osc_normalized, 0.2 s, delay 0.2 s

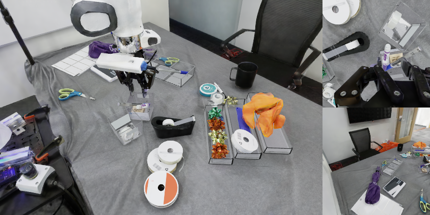R 495 -208 163, -2 -1 -100, -56 83 0, 46. Camera 259 -741 612, 38 63 -67, 82 -57 -7

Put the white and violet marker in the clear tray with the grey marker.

[0.000, 0.000, 0.000, -0.003, 0.003, -0.006, -0.04]
